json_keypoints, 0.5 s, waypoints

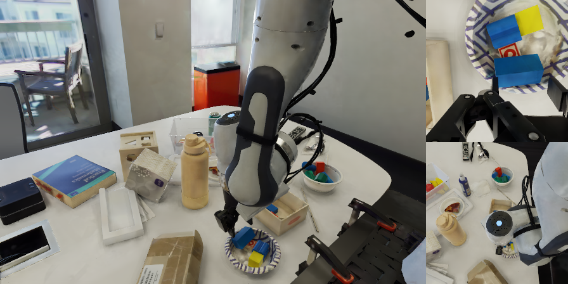R 408 98 78, -3 -15 -99, 8 99 -15, 59. Camera 44 529 639, 66 -59 -47, -65 -76 2
{"arm": {"points": [411.8, 116.0, 196.3, 404.7, 58.9, 83.7, 411.0, 136.9, 71.7]}}

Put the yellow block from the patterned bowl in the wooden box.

{"arm": {"points": [374.0, 102.0, 216.0, 340.6, 79.0, 98.6, 388.5, 121.2, 94.2]}}
